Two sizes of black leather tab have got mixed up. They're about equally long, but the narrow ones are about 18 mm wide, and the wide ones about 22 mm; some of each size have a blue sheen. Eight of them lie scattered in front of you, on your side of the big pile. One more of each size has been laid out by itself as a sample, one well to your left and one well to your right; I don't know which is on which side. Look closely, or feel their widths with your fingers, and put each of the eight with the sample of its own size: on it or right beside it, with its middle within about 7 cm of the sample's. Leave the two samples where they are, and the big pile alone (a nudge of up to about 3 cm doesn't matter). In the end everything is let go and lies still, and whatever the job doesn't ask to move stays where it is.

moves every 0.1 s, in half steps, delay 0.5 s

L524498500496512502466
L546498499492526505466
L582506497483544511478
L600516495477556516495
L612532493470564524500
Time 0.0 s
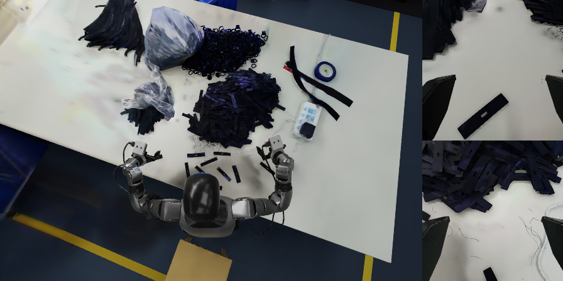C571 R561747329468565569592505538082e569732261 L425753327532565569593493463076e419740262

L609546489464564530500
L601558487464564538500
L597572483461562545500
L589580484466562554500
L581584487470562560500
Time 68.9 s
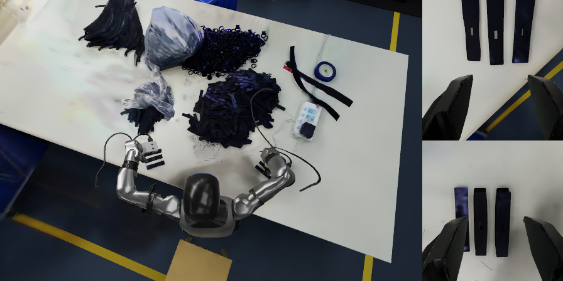C571 R571768299522595480434500425050e560691283 L413762318500600499528499404050e417707273

hold
hold
hold
hold
hold
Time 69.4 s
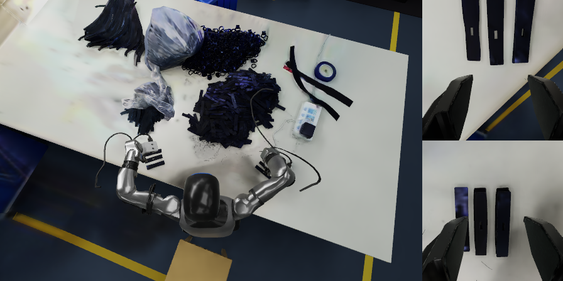C571 R571768299522595480434500425050e560691283 L413762318500600499528499404050e417707273

done
